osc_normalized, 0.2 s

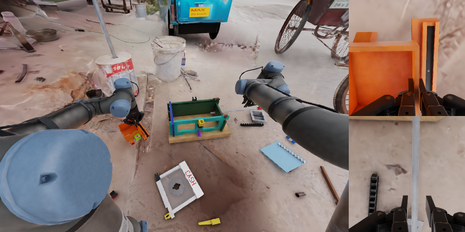R 754 -441 148, 17 3 -98, 97 17 17, 26. L 559 295 123, -4 3 -100, 66 -75 -5, 7. Camera 94 4 750, 66 6 -75, 6 -100 -3

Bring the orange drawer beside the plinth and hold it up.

[0.000, 0.000, 0.000, 0.000, 0.000, 0.000, 0.41, 0.034, -0.073, -0.129, 0.008, -0.013, 0.060, 1.00]
